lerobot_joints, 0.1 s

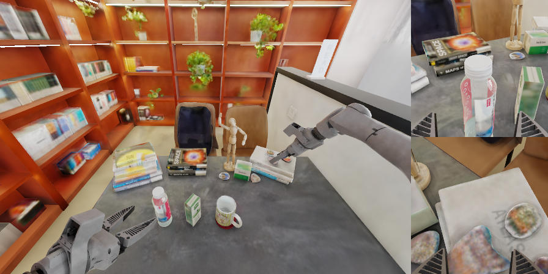R joints -29 -56 -34 -81 17 -54 56, 497 -356 119, 39 31 -87, 63 -77 1, 69. L joints 154 24 -32 -154 -28 12 -16, 157 227 171, 78 -36 -50, -42 -91 0, 85. Base. Camera -113 25 649, 84 -1 -55, 0 -100 0
{"right_j1.pos": -28.9, "right_j2.pos": -56.5, "right_j3.pos": -34.1, "right_j4.pos": -80.7, "right_j5.pos": 17.0, "right_j6.pos": -53.9, "right_j7.pos": 56.0, "right_grip.pos": 57, "left_j1.pos": 154.2, "left_j2.pos": 23.8, "left_j3.pos": -32.4, "left_j4.pos": -153.6, "left_j5.pos": -27.9, "left_j6.pos": 12.5, "left_j7.pos": -16.1, "left_grip.pos": 71, "forward.pos": 0.0, "left.pos": 0.0, "turn_left.pos": 0.0}

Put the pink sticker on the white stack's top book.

{"right_j1.pos": -28.9, "right_j2.pos": -55.9, "right_j3.pos": -34.2, "right_j4.pos": -79.3, "right_j5.pos": 16.8, "right_j6.pos": -52.9, "right_j7.pos": 55.9, "right_grip.pos": 54, "left_j1.pos": 154.2, "left_j2.pos": 23.8, "left_j3.pos": -32.4, "left_j4.pos": -153.6, "left_j5.pos": -27.9, "left_j6.pos": 12.5, "left_j7.pos": -16.1, "left_grip.pos": 72, "forward.pos": -0.1, "left.pos": -0.1, "turn_left.pos": 0.0}
